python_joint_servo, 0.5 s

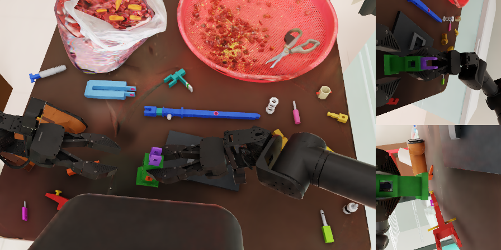R joints -55 -52 89 -105 122 0 -33, 314 58 112, -13 96 -25, -98 -8 21, 34. L joints 7 73 -14 -115 48 7 -57, 311 147 137, -1 -91 -41, -98 -7 17, 45. Camera 73 -45 819, 45 4 -89, 9 -100 0
right.servo_j([-0.965, -0.908, 1.559, -1.839, 2.122, -0.001, -0.572])
right.gripper.move(0.034)
left.servo_j([0.126, 1.271, -0.249, -2.010, 0.844, 0.118, -0.999])
left.gripper.move(0.045)

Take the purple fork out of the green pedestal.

right.gripper.move(0.022)
left.servo_j([-0.133, 1.219, -0.314, -2.176, 0.881, 0.486, -0.925])
left.gripper.move(0.046)
